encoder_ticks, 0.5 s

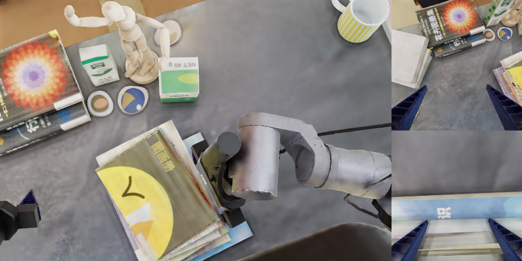R joints -31 -26 47 -113 -40 92 57, 239 -13 29, -2 19 -98, -99 -12 -1, 103. L joints -2 39 25 -138 53 101 87, 336 328 204, 52 -13 -84, -26 -97 -1, 103. Camera 187 34 1017, 17 -6 -98, -33 -94 0
1696,1757,2580,767,1593,3095,2702,103,2028,2493,2338,482,2646,3201,3040,103

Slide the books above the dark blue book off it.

1638,1822,2630,795,1596,3101,2770,103,2028,2493,2338,482,2646,3201,3040,103
